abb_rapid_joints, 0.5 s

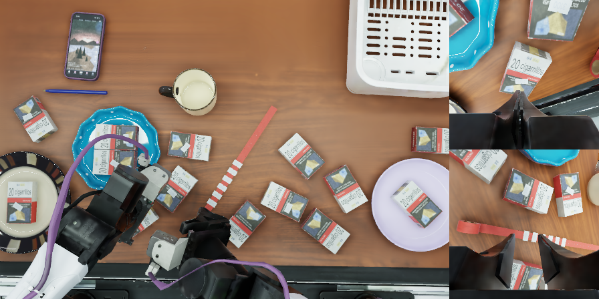R joints 69 92 49 1 15 -17, 193 49 85, 49 57 -66, 87 -31 38, 34. L joints -30 83 50 -51 0 2, 188 197 64, 9 -5 -100, -54 -84 0, 0. Camera 278 -22 844, 8 2 -100, 0 -100 -2
T_ROB_R: MoveAbsJ [69.5,92.0,49.0,0.5,15.3,-17.3], vmax, fine, tool0;
T_ROB_R: g_MoveTo 34.0;
T_ROB_L: MoveAbsJ [-30.0,82.9,50.4,-51.3,-0.3,2.4], vmax, fine, tool0;
T_ROB_L: g_MoveTo 0.0;

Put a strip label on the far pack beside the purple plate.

T_ROB_R: MoveAbsJ [64.4,95.9,58.1,-13.6,20.5,7.6], vmax, fine, tool0;
T_ROB_R: g_MoveTo 35.0;
T_ROB_L: MoveAbsJ [-29.9,81.3,52.3,-52.8,-0.2,2.5], vmax, fine, tool0;
